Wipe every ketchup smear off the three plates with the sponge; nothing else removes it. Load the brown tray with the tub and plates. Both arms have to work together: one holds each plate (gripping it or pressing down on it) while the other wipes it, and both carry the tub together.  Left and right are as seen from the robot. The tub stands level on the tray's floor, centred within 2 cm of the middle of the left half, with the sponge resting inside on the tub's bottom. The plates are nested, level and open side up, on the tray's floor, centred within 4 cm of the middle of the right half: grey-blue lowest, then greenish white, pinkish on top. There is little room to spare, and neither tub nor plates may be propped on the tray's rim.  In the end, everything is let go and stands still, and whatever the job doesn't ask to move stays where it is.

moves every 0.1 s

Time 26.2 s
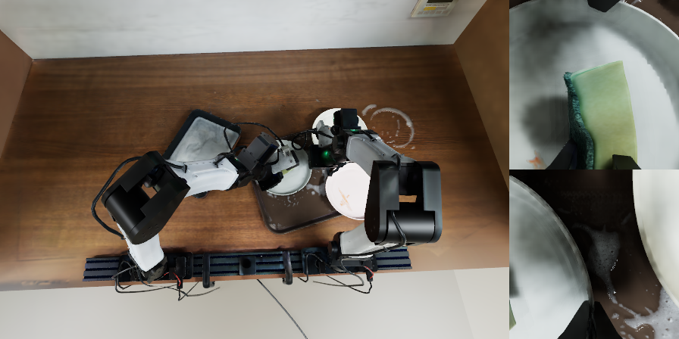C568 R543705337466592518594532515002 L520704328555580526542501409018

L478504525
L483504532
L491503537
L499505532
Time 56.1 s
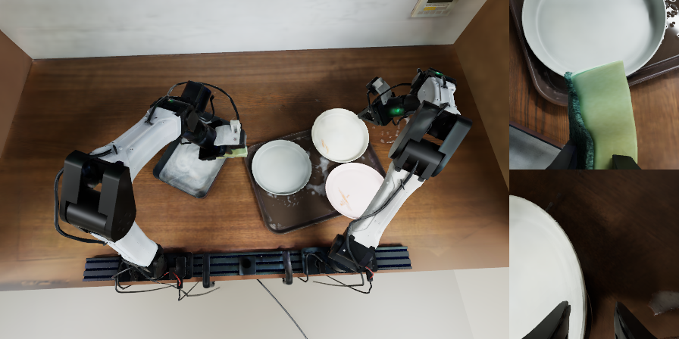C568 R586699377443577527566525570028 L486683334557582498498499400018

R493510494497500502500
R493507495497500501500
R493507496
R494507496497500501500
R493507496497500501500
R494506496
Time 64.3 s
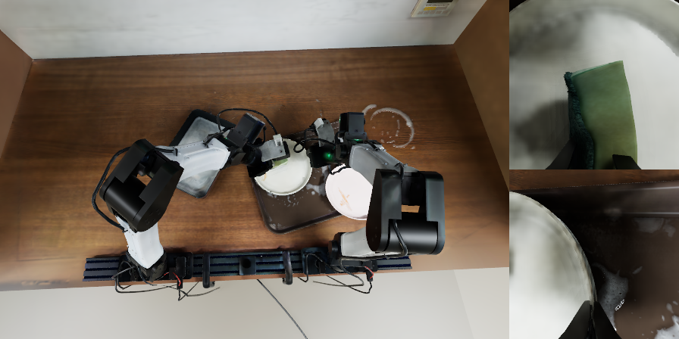C568 R542702343457583535588528539002 L516702334560579512524497403018

L500504524503499502500
R498500499 L499506514503500502500
R498500499 L496506500503500502500
R498500499 L494505490503499502500
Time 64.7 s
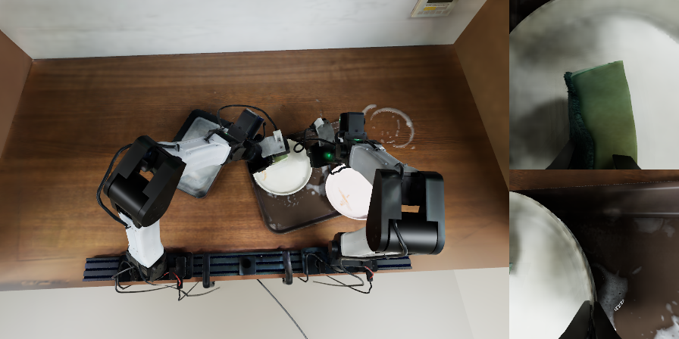C568 R542702343457583536588528539002 L516702337560579513524498403018

R498500499 L498505478502499502500
L502505467501499503500
L508505464500499504500
L512505463499498503500
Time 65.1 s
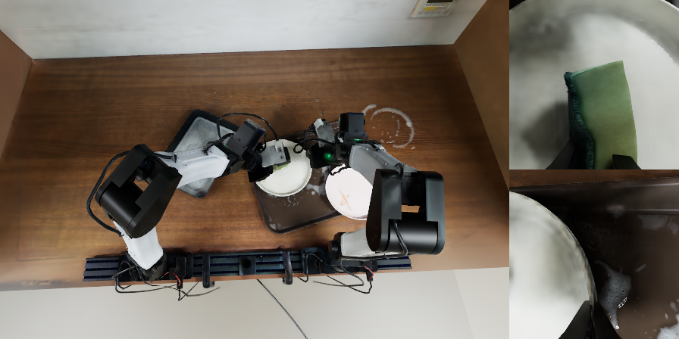C568 R541702342457583534587529540002 L517702329560578516523502403018

L512505470498498503500
L511505476497498503500
L503505486497498502500
L496505495498498502500
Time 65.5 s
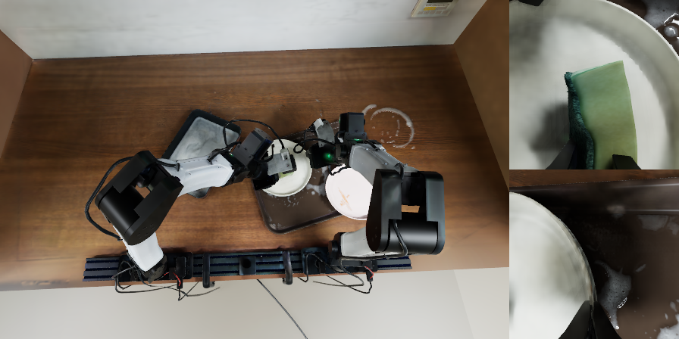C568 R541702342457583535587529540002 L520702325559579516524501403018

L489505507
L486504516
L484503526
R499501498 L485503535
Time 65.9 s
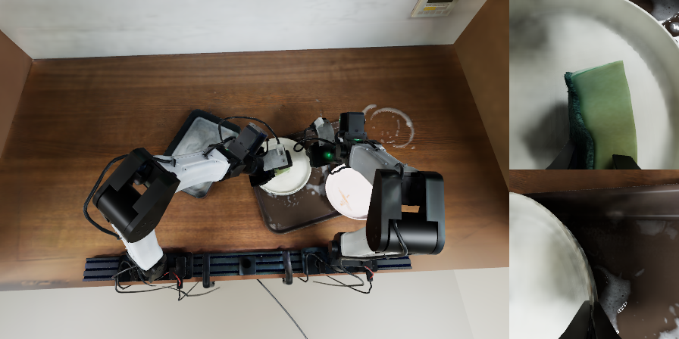C568 R541701343456582536587530539002 L517701328561579512524497403018

R500502498 L492505539502500502500
R501502497 L497505541504500503500
R500502497 L500505533504500504500
R499501497 L500505524504500504500
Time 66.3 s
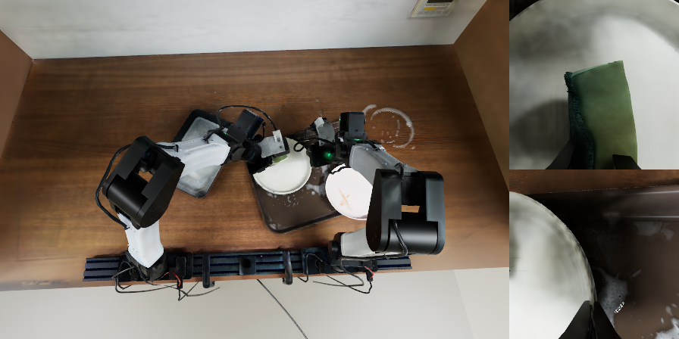C568 R542702343457583536588529539002 L516702336560579511524496403018

R498501497 L500505509504500503500
R499501497 L498506499504499502500
R499501498 L501506487504499502500
R499501498 L504505475503499503500
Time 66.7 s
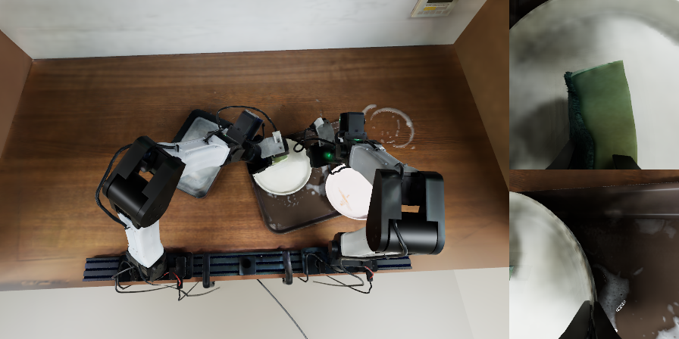C568 R541702343456583535587529539002 L516702336561578514524499403018

L504495480502498504500
L506484486500498503500
L504472494
L505459501
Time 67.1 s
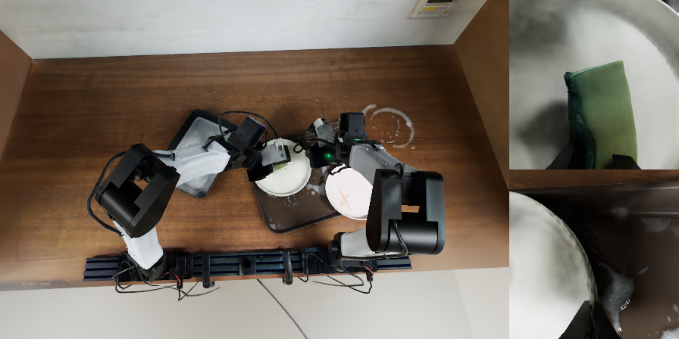C568 R541702342455582535586530541002 L515700329557582510524495403018

L500451505505499499500
R503502501 L494446507506499498500
R503502501 L483452506507499498500
R503502500 L475460506508499497500
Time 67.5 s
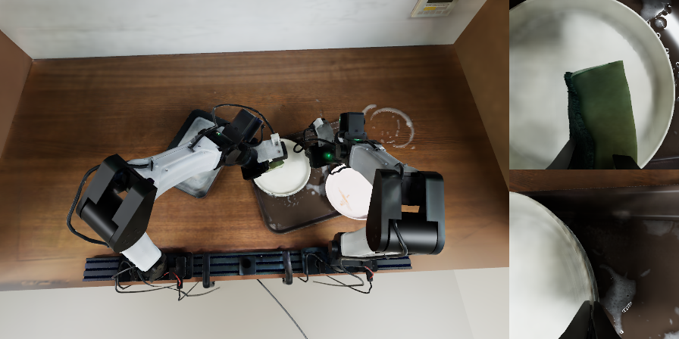C568 R540701343455582535586530541002 L510689327555583510525494403018

R503502500 L474468505508500497500
R502502500 L468480497505502499500
L467488492503503500500
L468490493503503500500
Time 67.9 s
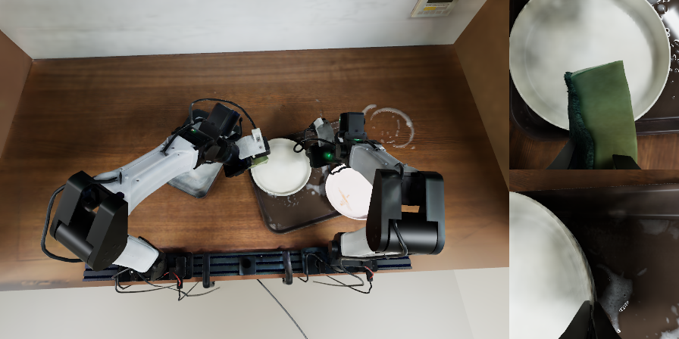C568 R541702343456582535587530540002 L498684326555583512527496404018

L481490496504503499500
L486491497504504499500
L486494496503503499500
L484495496503502499500
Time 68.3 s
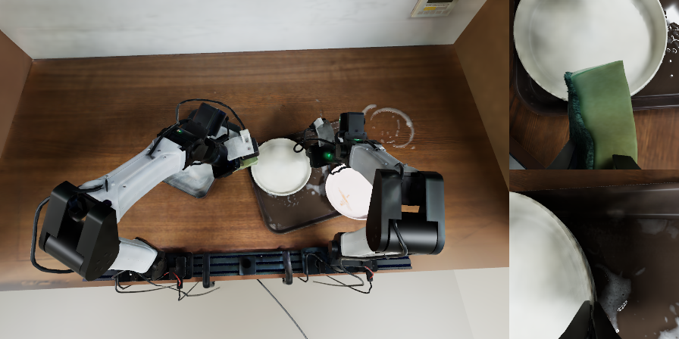C568 R541702343456583535587529540002 L492683325555583512527497404018

L487493497503502499500
L490493497503503499500
L492494498503503499500
L492495497503502499500
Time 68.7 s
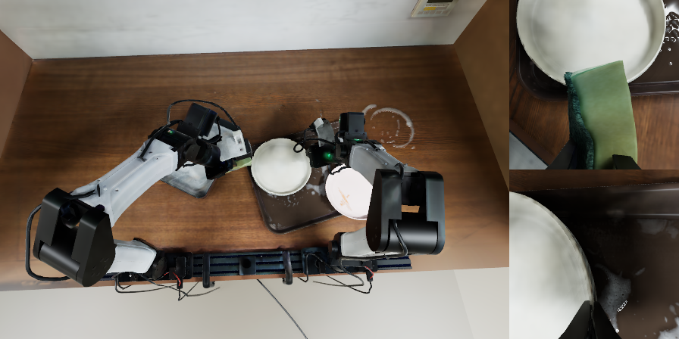C568 R541702343456583535587529540002 L488682324555583512526497404018

L493495497503502500500
L492495497502502500500
L494495499502502499500
L497495500503502499500
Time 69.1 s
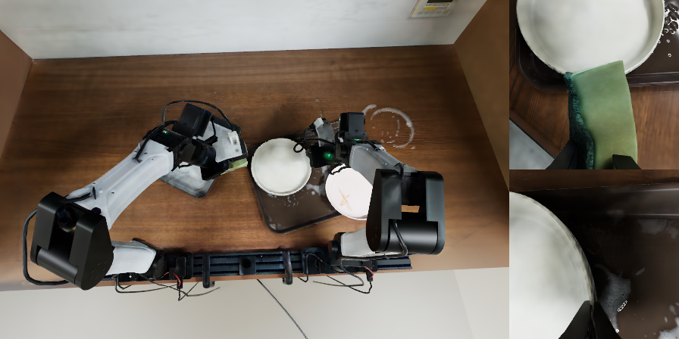C568 R541702343456583535587529540002 L486682323554583512526497404018

L500495500503502499500
L501495499503502499500
L501496499
L501496499
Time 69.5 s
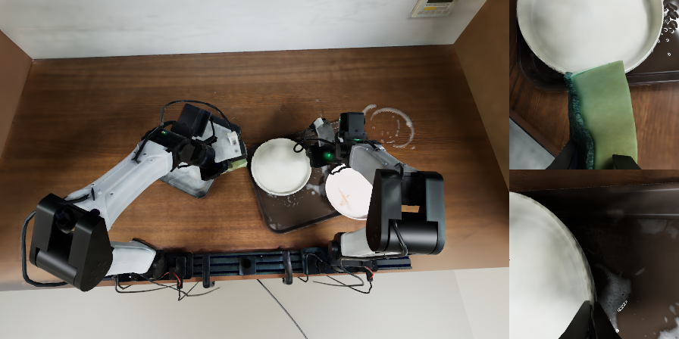C568 R541702343456583535587529540002 L485681323555583512525497403018

L501496500
L501498501
hold
hold
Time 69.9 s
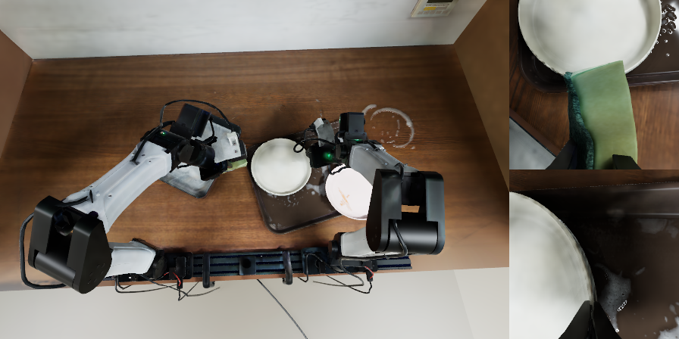C568 R541702343456583535587529540002 L486681323555583513524499403018

hold
R500500500500500500528
R500500500500500500528
R500500500500500500517
hold
